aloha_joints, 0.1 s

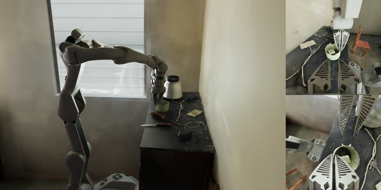R joints 26 2 -121 -52 50 -20 62, 539 104 59, -9 25 -96, 94 33 -1, 7. L joints 18 69 65 -77 -42 3 -66, 556 214 91, 17 -75 -64, -97 -22 0, 31. Camera 614 -1771 814, -9 94 -34, 100 10 0
[0.306, 1.199, 1.133, -1.351, -0.740, 0.051, -1.158, 0.26, 0.452, 0.032, -2.108, -0.907, 0.874, -0.344, 1.085, 0.06]

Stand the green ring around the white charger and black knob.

[0.306, 1.199, 1.133, -1.351, -0.740, 0.051, -1.158, 0.27, 0.466, 0.032, -2.124, -0.919, 0.892, -0.341, 1.071, 0.20]
